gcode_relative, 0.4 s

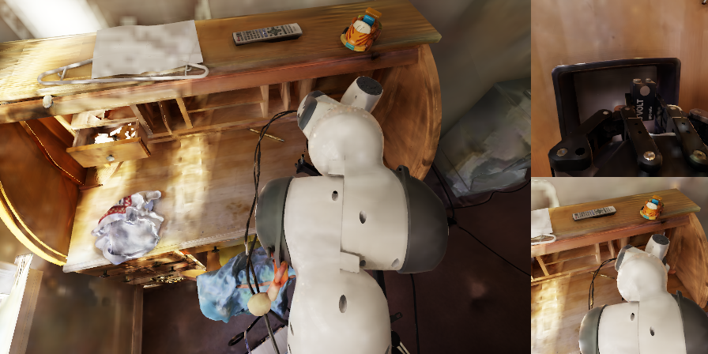R 480 518 274, 0 17 -98, 42 89 16, 28. Camera 3 179 1026, 26 42 -87, 85 -53 0

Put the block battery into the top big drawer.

G91 G1 X0.3 Y-3.7 Z1.4 A0.0 B0.2 C0.5 S0.0
